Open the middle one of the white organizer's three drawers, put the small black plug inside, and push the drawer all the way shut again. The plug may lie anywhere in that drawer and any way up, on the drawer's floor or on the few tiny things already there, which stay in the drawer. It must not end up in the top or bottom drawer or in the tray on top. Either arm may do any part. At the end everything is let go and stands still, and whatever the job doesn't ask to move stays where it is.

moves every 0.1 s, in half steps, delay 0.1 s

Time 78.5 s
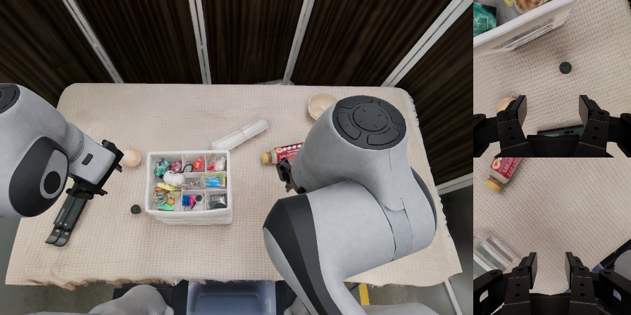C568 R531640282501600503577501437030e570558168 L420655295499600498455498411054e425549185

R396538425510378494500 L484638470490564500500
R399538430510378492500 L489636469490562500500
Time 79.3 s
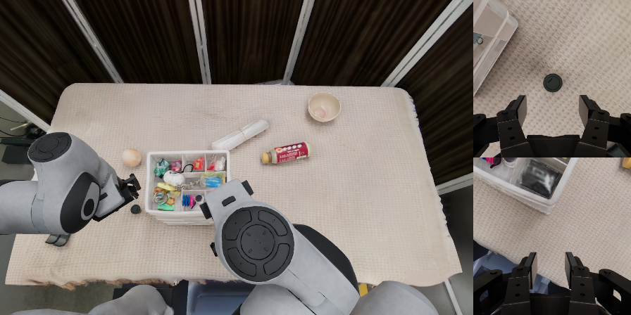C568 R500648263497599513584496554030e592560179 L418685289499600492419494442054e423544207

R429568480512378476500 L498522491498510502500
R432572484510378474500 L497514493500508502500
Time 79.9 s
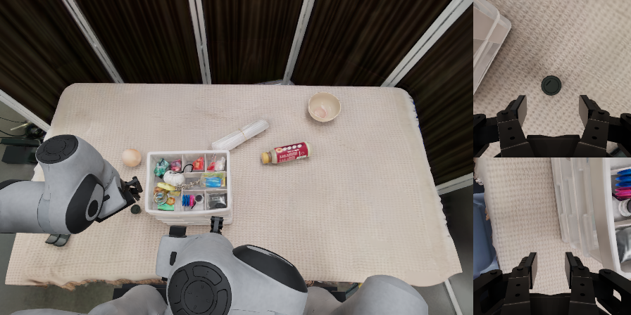C568 R486660259496597522505478597030e585551196 L417688289498600491416493446054e423544211

R444578504512382466500 L499508494
R447578508512382464500 L499506496
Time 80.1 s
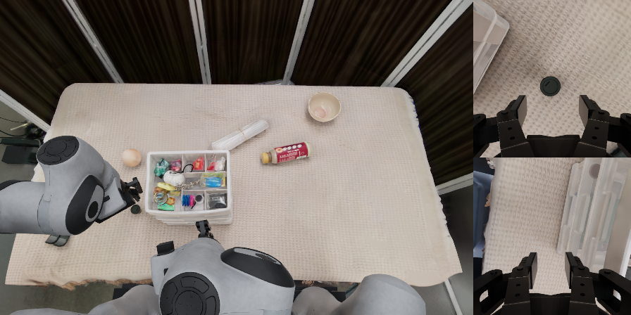C568 R482665258496597525474475593030e579548201 L417688288498600491416493446054e423544211

R448580513513382462500 L500504498
R449580515513386460500
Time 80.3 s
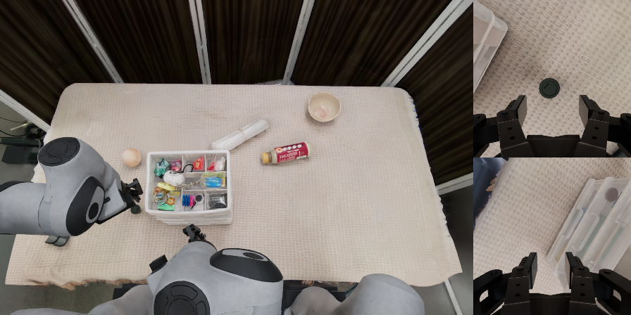C568 R479669259496596528445474579030e572546205 L417689288498600491416493447054e423544211

R451582518514388458500
R457578517511398459500
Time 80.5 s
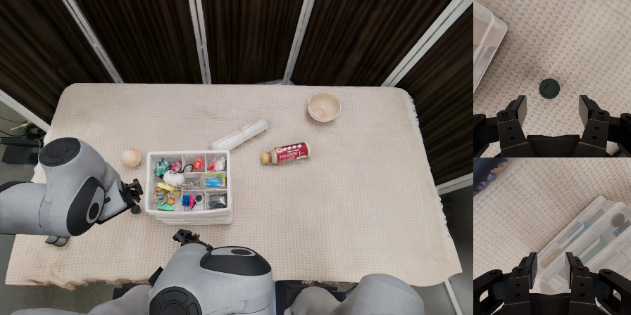C568 R476674260496595531422477559030e565544209 L417689288497600491415493447054e423544211

R461576518510408463500
R467566519507424469500
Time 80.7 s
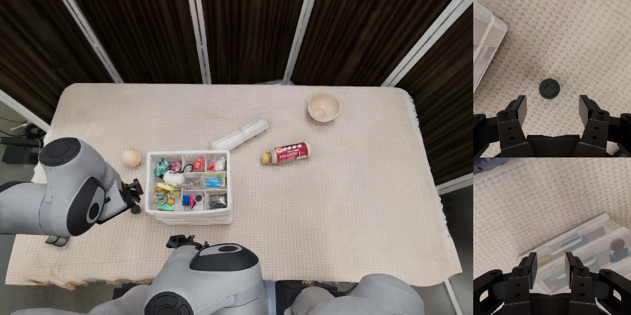C568 R473678260496594534408484535030e558544212 L417689288497600491415493447054e423544211

R473556519506436473500
R480544518505454479500
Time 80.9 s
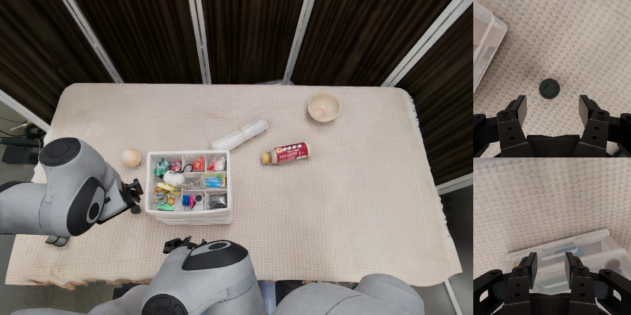C568 R471682261497593535402490517030e551544215 L417689288497600491415493447054e423544211

R484534515504468484500
R489524512502480490500
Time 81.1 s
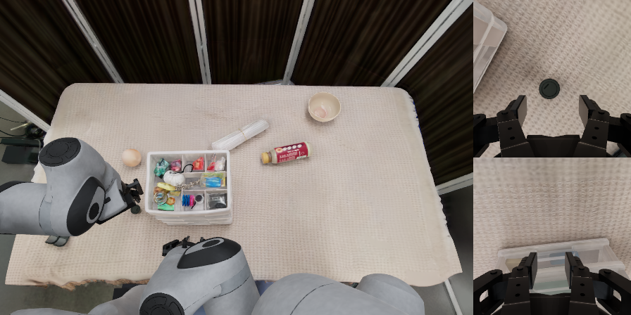C568 R470685262497593536400495506030e548544217 L417689288497600491415493447054e423544211

R492518508501488494500
R494514507500492498500
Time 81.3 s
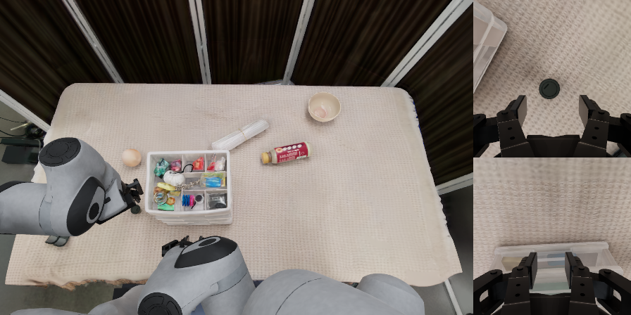C568 R470685262498593537400497502030e546544218 L417689288497600491415493447054e423544211

R494512507
R497514505
